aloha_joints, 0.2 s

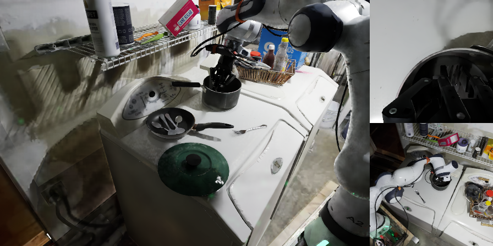R joints -17 34 -4 -80 24 99 54, 646 -136 95, -10 44 -89, 99 16 -3, 24. Camera 13 533 548, 64 -50 -58, -60 -80 2
[-0.296, 0.588, -0.075, -1.390, 0.412, 1.721, 0.948, 0.27]

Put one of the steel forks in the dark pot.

[-0.306, 0.609, -0.061, -1.380, 0.437, 1.729, 0.916, 0.01]
